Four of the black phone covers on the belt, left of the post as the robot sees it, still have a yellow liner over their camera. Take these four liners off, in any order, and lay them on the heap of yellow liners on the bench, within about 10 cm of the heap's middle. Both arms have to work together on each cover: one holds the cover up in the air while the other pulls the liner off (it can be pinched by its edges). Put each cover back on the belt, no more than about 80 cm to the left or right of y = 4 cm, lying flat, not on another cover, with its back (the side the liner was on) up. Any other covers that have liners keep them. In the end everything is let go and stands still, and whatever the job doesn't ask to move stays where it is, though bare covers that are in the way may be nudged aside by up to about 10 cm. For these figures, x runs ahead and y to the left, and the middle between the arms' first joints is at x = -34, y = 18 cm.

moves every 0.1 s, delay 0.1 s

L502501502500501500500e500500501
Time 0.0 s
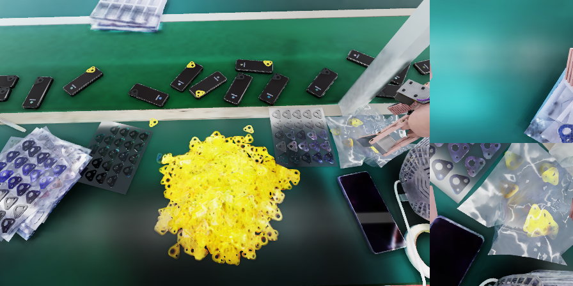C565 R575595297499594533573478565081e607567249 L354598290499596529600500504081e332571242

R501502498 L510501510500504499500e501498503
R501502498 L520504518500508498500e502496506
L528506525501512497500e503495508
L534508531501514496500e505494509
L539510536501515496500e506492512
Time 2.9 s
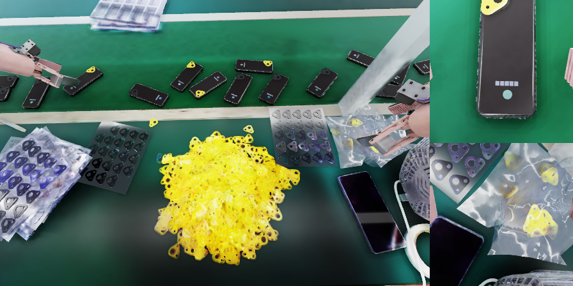C565 R575595297499594533573478565081e607567249 L396620355536583542577499436081e342557259

L508507499500502500482
L505510499500501500486
L501511499
L500510500
L500507500
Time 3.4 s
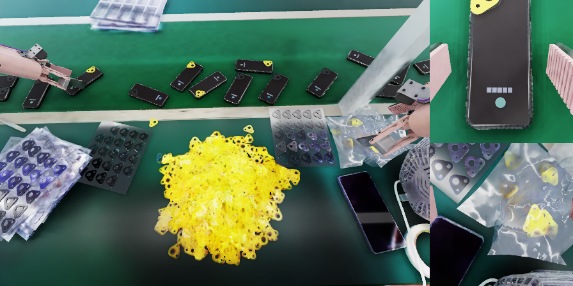C565 R575595297499594533573478565081e607567249 L398624355537583542576499435063e343558259

L500505500
L500504500
L500503499
hold
L500500500500500500470
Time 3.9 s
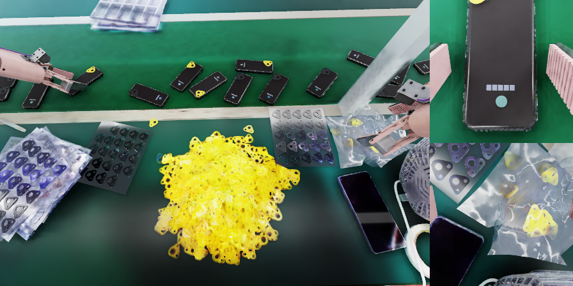C565 R575595297499594533573478565081e607567249 L398626355536583541576499435063e344558259

L500500500500500500471
L500500500500500500479
L501500500500500500488
L500500500500500500488
L500500500500500500488
L500494500
L500488500
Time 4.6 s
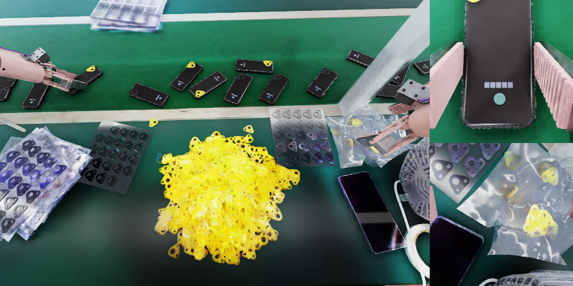C565 R575595297499594533573478565081e607567249 L398625355536583542576499435046e344558259

L500486501
L500485501
L500486500
L500492500
L500498501
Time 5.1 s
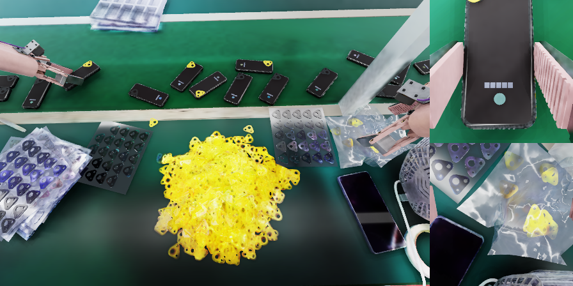C565 R575595297499594533573478565081e607567249 L398619354536584541576499435046e343557260

L500499501
hold
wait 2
L517500493499504499490e505500501
L563498471497515499490e522499506
L614492440496528499490e544496511
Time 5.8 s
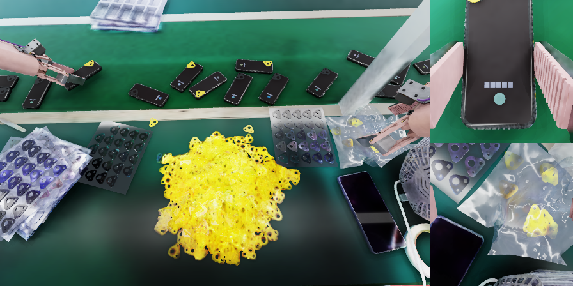C565 R575595297499594533573478565081e607567249 L405619351539584538572498431046e346556261

L645482410496538499490e561491512
L588486441498524499490e539492507
L583481429499527500490e543488504
L603474389500540503490e562480502
L569478424501527502490e543485500
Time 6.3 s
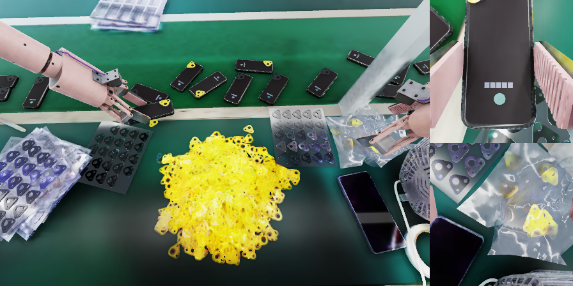C565 R575595297499594533573478565081e607567249 L462611312552585506522493403046e369552265

L546483433502523503490e536485497
L546483417503528504490e541483494
L536483435503522502490e532486494
L512494476501508501490e512494497
L502499496
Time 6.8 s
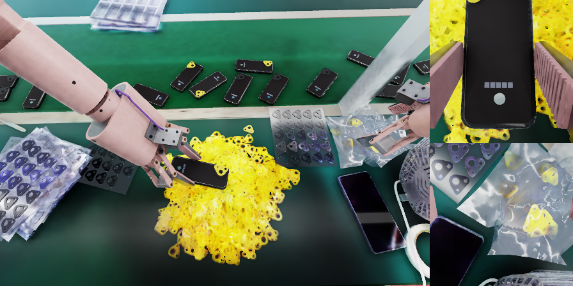C565 R575595297499594533573478565081e607567249 L487602276546588487480497402046e390544264

hold
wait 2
R497499502e499499501
R489498505501497501500e499498503
R479497509502493502500e498496504
R469496511503490503500e498494506
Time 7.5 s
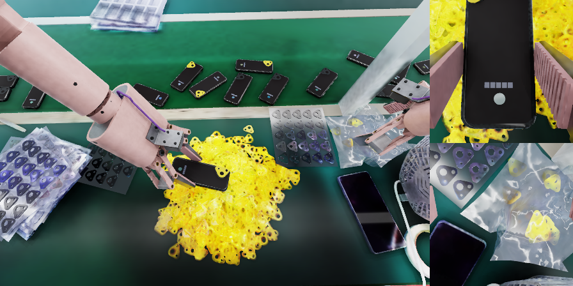C565 R571595298497594534571478567081e607566250 L488602276546588487479497402046e390544264

R460495512504488504500e497492508
R453495510503487505500e496490510
R446494507503485506500e496488512
R442494502503484506500e497486512
R441495496501484507500e497484512
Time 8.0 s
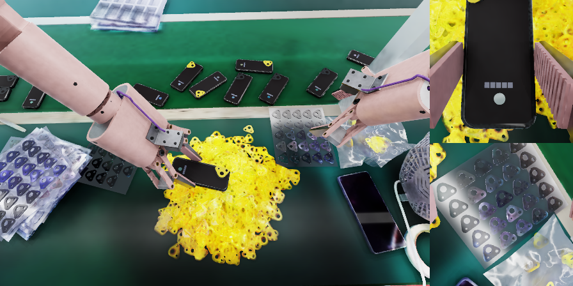C565 R543592303477590536552480583081e605560255 L488602276546588487479497402046e390544264

R441497490500485507500e498483512
R444499484499486507500e498482512
R449500479498487506500e499481511
R455502477497489506500e499480510
R461504475496490505500e501480509
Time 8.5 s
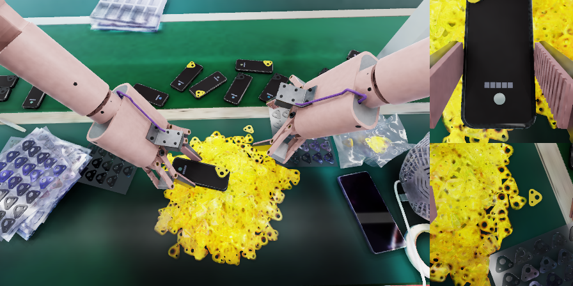C565 R516591294458587526533487594081e604552261 L488602276546588487479497402046e390544264

R469506475495492504500e501481508
R475506477495494504500e501482507
R481506480495496503500e502483505
R486506483496497502500e501485505
R490505487497498502500e501488503
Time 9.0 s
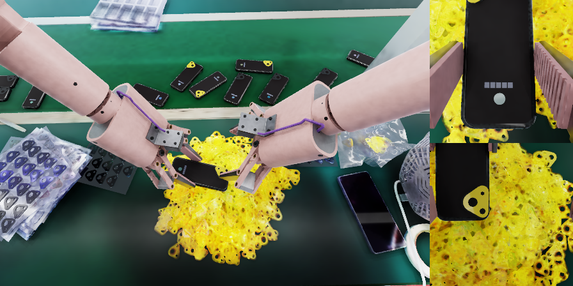C565 R501594281449585513522498598081e604543264 L488602276546588487479497402046e390544264

R494504491497499501500e501491502
R497502495e500495502
R499501498e500498501
hold
hold
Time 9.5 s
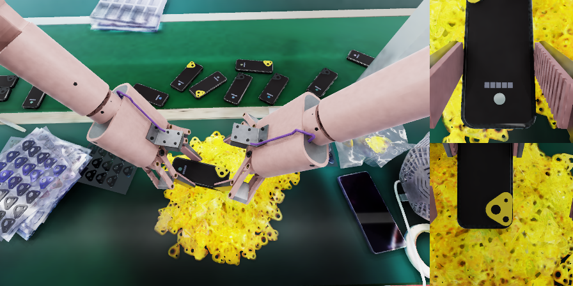C565 R499596278448585509521502598081e605539265 L488602276546588487479497402046e390544264

hold
hold
R500502500499500500460
R500504500498501500460
R500504500498501501461
R499503500499500501480
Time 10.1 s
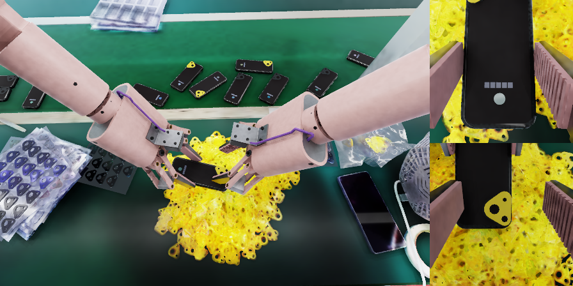C565 R499597278448585508521503598045e605540265 L488602276546588487479497402046e390544264

R500503499499501500495
R500503499
R500503500
R500503500499500500500
R500503500
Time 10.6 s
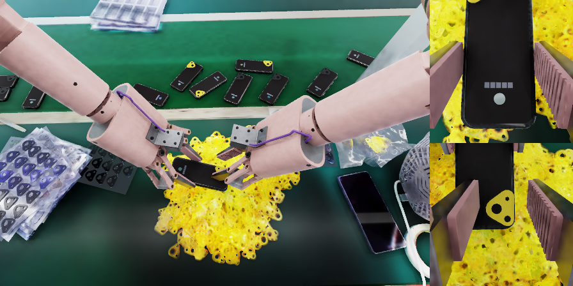C565 R499598278448585508522505597032e605541265 L488602276546588487479497402046e390544264

R499502500499501500500
R499501500
R500502499
R500502499
R500502500
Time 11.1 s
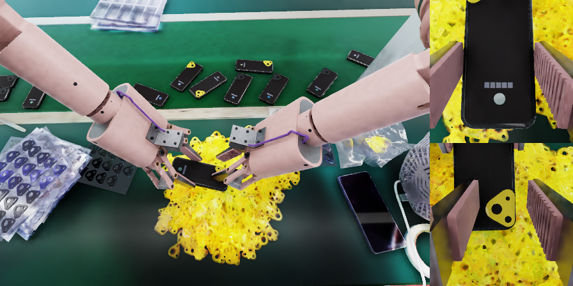C565 R499599278448585507523506597032e605541264 L488602276546588487479497402046e390544264

R500503500
R500503500
R500502500
hold
hold
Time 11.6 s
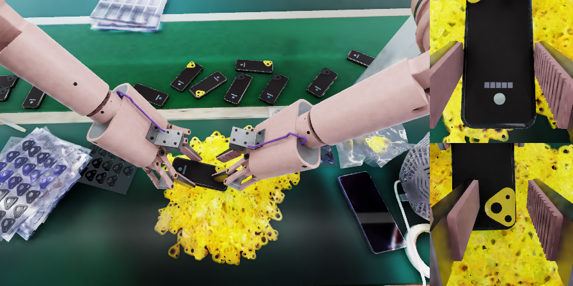C565 R499600278448585507523506597032e605542264 L488602276546588487479497402046e390544264

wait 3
R499503500
R499505499
R500503499
hold
R500500500500500500495
R500500500499500500495
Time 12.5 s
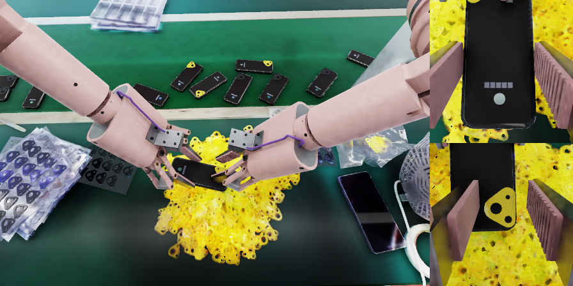C565 R498601278447585507523506597032e605543264 L487602276546588487479497402046e390544264

R500500500499500500495
R500500500500500500495
R500500500500500500495
R500500500500500500495
R500500500500500500495
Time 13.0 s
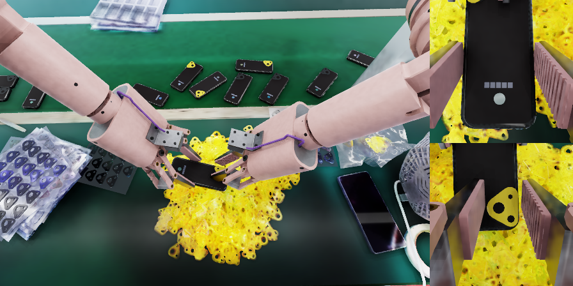C565 R498601278447585507523507597024e605543264 L487602276546588487480496402046e390544264

R500500500500500500495
R500500500500500500495
R500500500500500500495
R500500500500500500495
R500500500500500500495
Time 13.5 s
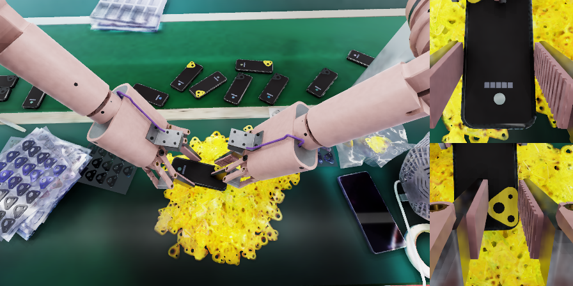C565 R498601278447585507523507597020e605543264 L487602276546588487480496402046e390544264

R500494500500500500507
R501488500
R501486500
R501486501
R501490501
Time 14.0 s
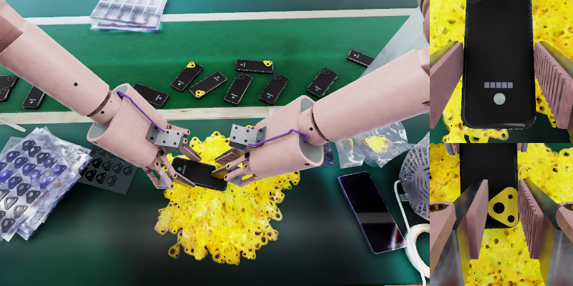C565 R498597277448585506523507597020e605541265 L487602276546588487480497402046e390544264

R501496500
hold
hold
hold
L495502513500496499490e493504501
L479509548498484497490e477512504
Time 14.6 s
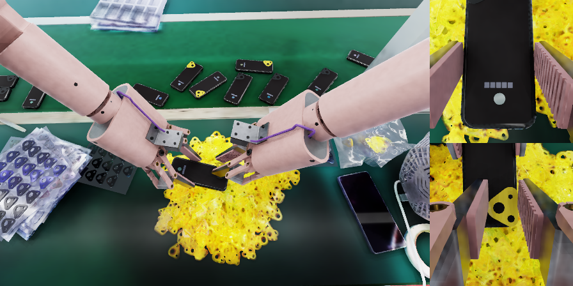C565 R499596277448585506523507597020e605539265 L487602278547587488481497402046e385546264

L452519589497470495490e457521505
L417529618497460495490e441526503
L382535629499455497490e432526497
L422522574500473499490e459514497
L410519564501474500490e460512493
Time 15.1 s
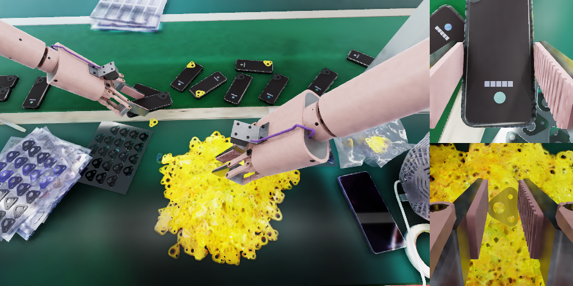C565 R499596277448585506523507597020e605539265 L450614326552584516538494408046e364554264

L372519582504465501490e448513488
L409516549502478502490e465508491
L431508530502485501490e475504492
L436504528503485501490e477503493
L463504513501492501490e487502496
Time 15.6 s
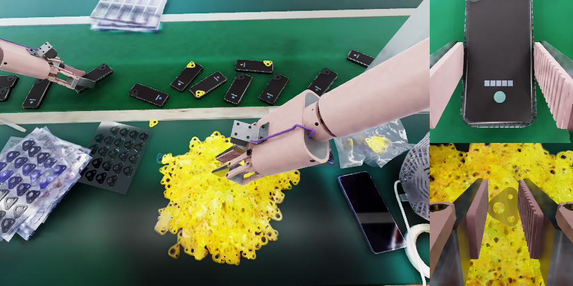C565 R499596277448585506523507597020e605539265 L404620353539583540573498432046e348558260

L494501501
hold
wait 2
R500506501 L500502500
R499512501 L500503500
R500514500 L500503500
